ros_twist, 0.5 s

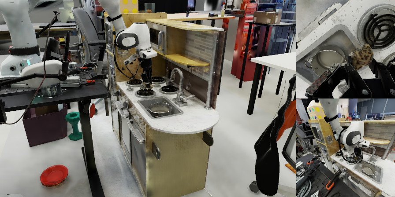R 609 -121 161, 12 -4 -99, 56 83 4, 37. Camera 185 -1300 626, 31 86 -40, 94 -34 0

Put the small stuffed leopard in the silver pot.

twist: {linear: {x: 0.014, y: -0.121, z: -0.006}, angular: {x: 0.00, y: 0.00, z: 0.00}}
gripper: {position: 0.000}
